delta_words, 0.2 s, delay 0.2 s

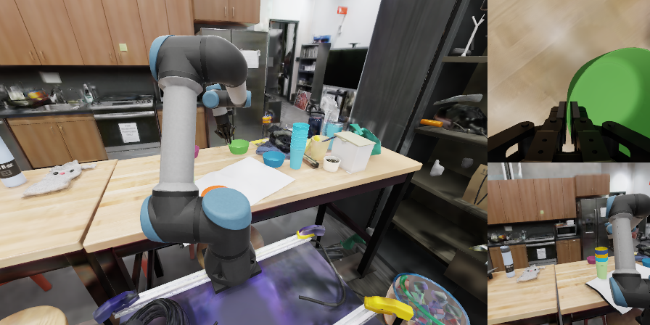R -86 430 1046, 24 97 -8, 93 -25 -27, 4. Camera 520, 0 48 88, 100 0 0

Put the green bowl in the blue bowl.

R left 1 up 12 away 2 tipaway 1 close 4
